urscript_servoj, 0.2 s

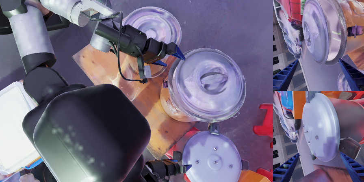R joints 48 -23 21 -127 -109 -48 -78, 178 -392 90, 62 -62 -48, -34 34 -88, 101. L joints -89 89 -66 -136 70 28 142, 397 21 432, 48 -72 -50, -27 42 -87, 101. Camera 130 -58 958, 15 17 -97, 74 -67 0
servoj([0.8439, -0.3938, 0.3686, -2.2201, -1.9080, -0.8463, -1.3535]) # right
rq_move(6) # right
servoj([-1.5528, 1.5602, -1.1588, -2.3768, 1.2278, 0.4903, 2.4840]) # left
rq_move(6) # left

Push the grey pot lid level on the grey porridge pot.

halt
